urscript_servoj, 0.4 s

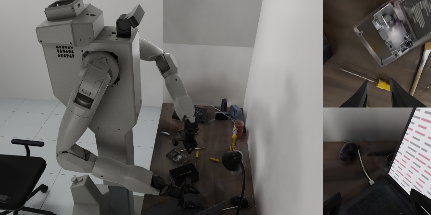R joints 26 -3 -1 97 -4 -1 0, 452 -246 115, 94 -1 -35, -1 -100 0, 89. L joints 44 44 -91 -96 -43 -6 63, 401 141 80, -2 1 -100, -34 94 2, 27. Torso joints -114. Base. Camera 379 -1239 1334, -8 82 -56, 99 10 0
servoj([0.4620, -0.0576, -0.0121, 1.6906, -0.0638, -0.0153, -0.0025]) # right
rq_move(3) # right
servoj([0.7634, 0.7744, -1.5961, -1.6811, -0.7580, -0.1130, 1.1030]) # left
rq_move(178) # left
set_torso([-0.114])
set_base([0.000, 0.000, 0.0000])

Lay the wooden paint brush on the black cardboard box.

servoj([0.7735, 0.8668, -1.6167, -1.6777, -0.8031, -0.2299, 1.0123]) # left
rq_move(173) # left
set_base([0.000, 0.000, 0.0004])
